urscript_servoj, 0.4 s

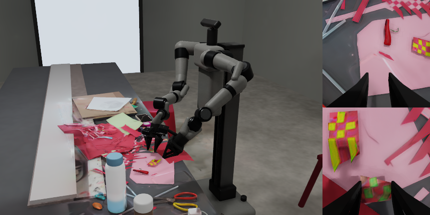R joints -1 -28 -42 -71 -11 72 2, 427 219 41, 29 28 -92, 69 -72 0, 38. L joints -8 90 -23 -96 58 10 -33, 441 457 129, 56 -32 -77, -50 -87 0, 26. Camera 913 1701 841, -32 -88 -34, -94 34 0
servoj([-0.0238, -0.4949, -0.7374, -1.2352, -0.1928, 1.2637, 0.0346]) # right
rq_move(147) # right
servoj([-0.1429, 1.5787, -0.3996, -1.6774, 1.0075, 0.1699, -0.5756]) # left
rq_move(180) # left

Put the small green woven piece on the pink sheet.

servoj([-0.0403, -0.5254, -0.7201, -1.1443, -0.2117, 1.2054, 0.0227]) # right
rq_move(155) # right
rq_move(176) # left
